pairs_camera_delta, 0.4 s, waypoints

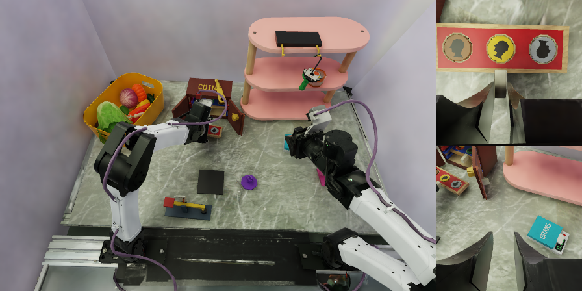R 230 -29 774, -33 -61 71, 94 -29 19, 26. L -72 -38 989, 8 -14 99, 98 17 -6, 14. Camera 846, 1 -55 -83

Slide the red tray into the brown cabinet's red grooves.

R: position x=+0 y=+0 z=+0 grip=-1 | L: position x=+12 y=-35 z=-6 rotation rx=+4.4 ry=+2.3 rz=-0.6 grip=-14
